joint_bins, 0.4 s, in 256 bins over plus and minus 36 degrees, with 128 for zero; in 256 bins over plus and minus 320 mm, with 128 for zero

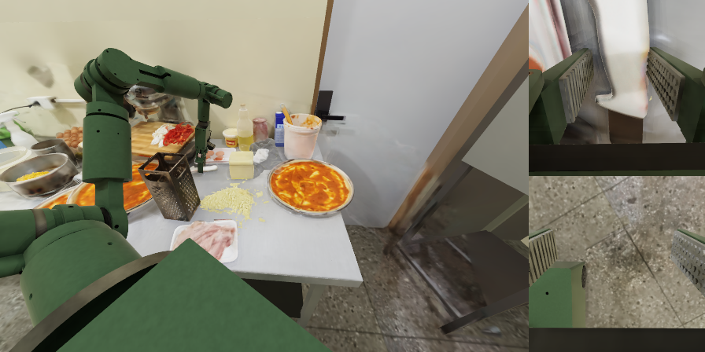R joints 122 -85 71 133 16 -145 -151, 371 -435 -85, 30 -1 -95, 1 -100 1, 85. L joints -53 59 90 -73 -141 75 58, 496 676 18, -15 19 -97, -79 -61 0, 44. Torso joints 25. Base. Head 35 38. Camera 99 34 504, 64 45 -62, 57 -82 -1

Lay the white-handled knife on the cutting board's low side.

128 128 128 128 128 128 128 255 126 128 128 126 128 127 128 85 128 128 128 128 128 128
